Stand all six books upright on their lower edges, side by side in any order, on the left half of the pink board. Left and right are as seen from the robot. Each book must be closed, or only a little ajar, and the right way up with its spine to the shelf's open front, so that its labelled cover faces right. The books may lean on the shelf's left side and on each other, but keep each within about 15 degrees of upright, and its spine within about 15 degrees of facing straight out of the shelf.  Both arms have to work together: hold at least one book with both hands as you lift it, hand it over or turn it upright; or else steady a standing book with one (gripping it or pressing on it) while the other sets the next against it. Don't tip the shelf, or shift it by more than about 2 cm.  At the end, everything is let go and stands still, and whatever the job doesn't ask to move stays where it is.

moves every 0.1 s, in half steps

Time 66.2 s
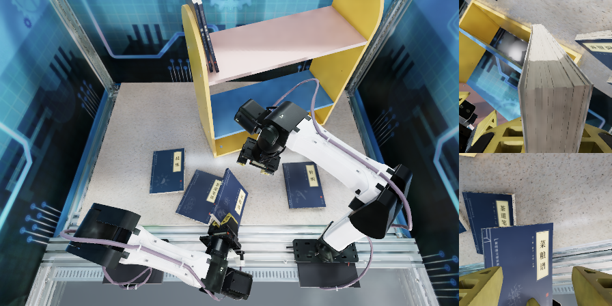C561 R514665330481598505593519468051 L496682301523533592415553502009

R481476547521506508500 L495478503512508516492
R487484540517506507500 L495478503512506509492
R491492533514504504500 L495478503511506505492
R494494523512502503500 L493480502510504503492
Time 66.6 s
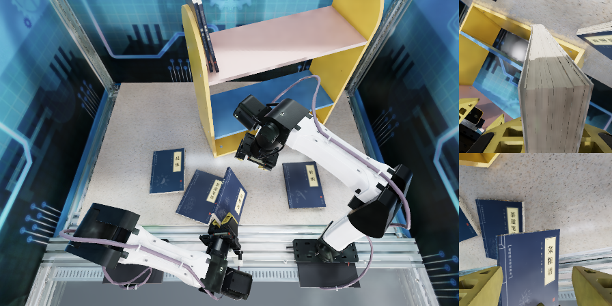C561 R512663334480597511592523468051 L496681301523531592413548506009

R493496517508502502500 L493484502506502502492
R497496510 L498492501
R498498506
hold
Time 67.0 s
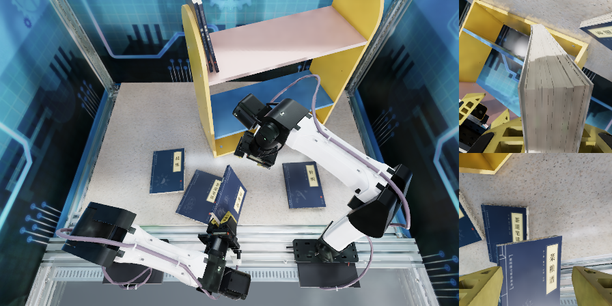C561 R512662335479597514592524468051 L496679301524529593412548508009

hold
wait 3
R493508486 L500502500510512540492
R488516474498498501500 L500502500522524582492
R483524464 L500502500531536618492
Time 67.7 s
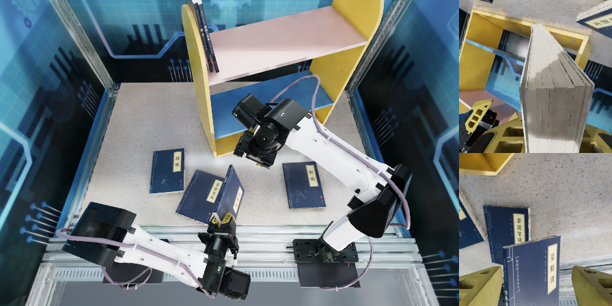C561 R511663335479597514591525467051 L496680301524529593405528516009

R483532454496498501500 L501502498536540636492
R480542457 L501500498527530602492
R480548466 L502500499516520564492
R482546475501500504494 L502500499510510534492
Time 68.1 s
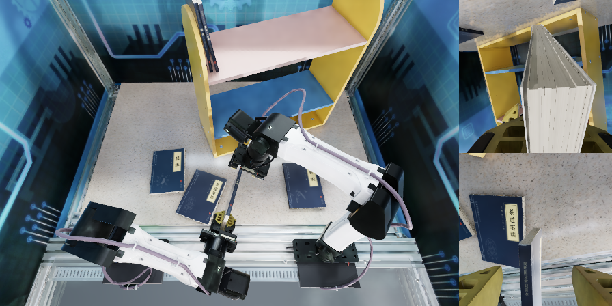C561 R508672330481598510592522467049 L496680301524529593406481530009

R482540481503500505494 L502500499504506518492
R489520489505500505476 L502500499502504509492
R494508490505500505479
R498498491503500503465
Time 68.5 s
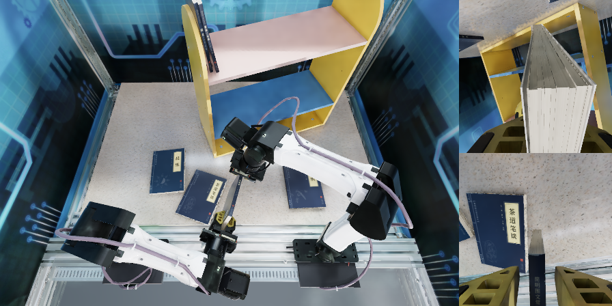C561 R506676329479597511591523467017 L496680301524529593408474531010

R503498488501500502475
R504498486501498502491
R504498486501500502491
R503498488501500502491 L502502499501500498514
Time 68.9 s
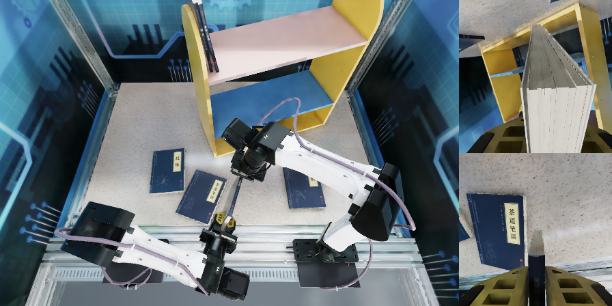C561 R506676329479597512591524467010 L496680301524529593409475532010

R501498490 L501502498501498498514
R503474505509500498491 L495496480498502499533
R508446525519502497491 L490494460496506499522
R514416535532500496491 L486490444498510501527
